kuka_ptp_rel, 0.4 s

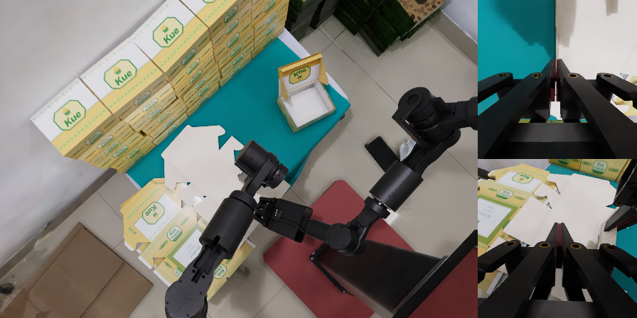R joints -45 111 16 -59 -17 67 90, 371 134 82, 69 33 -64, 42 -91 0, 0. L joints 17 89 -2 -53 115 -65 -86, 444 60 61, 22 3 -98, -9 100 1, 1. Camera 378 154 1204, 9 -9 -99, -70 -72 0

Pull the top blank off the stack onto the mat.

R: PTP_REL {A1 0.21, A2 1.80, A3 2.46, A4 5.36, A5 -1.26, A6 -3.92, A7 -0.63}
L: GRIP(0.0)
